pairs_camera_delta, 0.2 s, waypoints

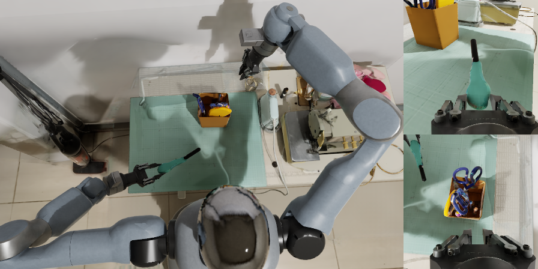R 144 -213 1062, -25 31 92, -13 -95 29, 18. L -170 149 1243, 79 -20 58, 41 87 -27, 40. Camera 1267, -1 -29 -96

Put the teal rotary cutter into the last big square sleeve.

R: position x=+0 y=+0 z=+0 grip=+1 | L: position x=+1 y=-3 z=-11 rotation rx=-0.1 ry=+0.1 rz=+0.2 grip=-40
